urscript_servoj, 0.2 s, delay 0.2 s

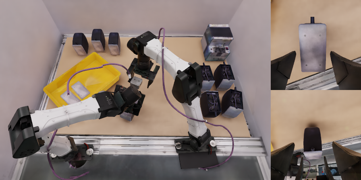R joints 34 126 123 -89 -2 61, 307 -51 134, -7 1 -100, -46 -89 3, 88. L joints -66 84 62 -34 -24 -30, 193 12 131, 57 -29 -77, -46 -89 -1, 79. Camera -117 -5 842, 47 -2 -88, -6 -100 -1
servoj([0.5876, 2.2037, 2.1499, -1.5469, -0.0380, 1.0726]) # right
rq_move(1) # right
servoj([-1.1461, 1.4693, 1.0900, -0.5961, -0.4129, -0.5276]) # left
rq_move(26) # left

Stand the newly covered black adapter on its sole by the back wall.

servoj([0.3734, 1.8805, 1.7954, -1.3419, 0.0935, 0.6424]) # right
rq_move(0) # right
servoj([-1.0362, 1.7156, 1.3440, -0.9442, -0.1560, -0.5012]) # left
rq_move(24) # left
